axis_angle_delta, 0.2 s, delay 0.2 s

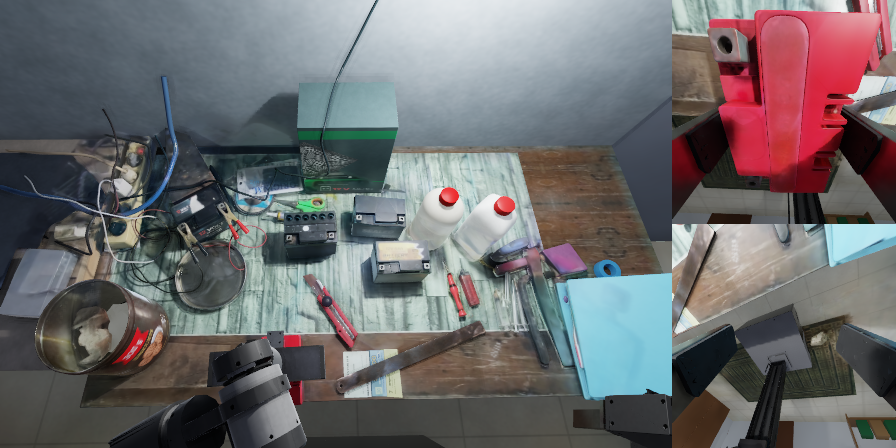R 327 -349 166, -5 16 -98, -37 -92 -13, 86. L 421 163 104, 0 1 -100, 5 -100 -1, 71. Camera 403 74 773, 41 -1 -91, -1 -100 1

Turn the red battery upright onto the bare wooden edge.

right position: 1.2 1.8 0.0; rotation: 0.33 0.15 -0.93 13.7
left position: 0.0 0.0 0.0; rotation: 0.00 -0.01 1.00 37.9; gripper: 2.9
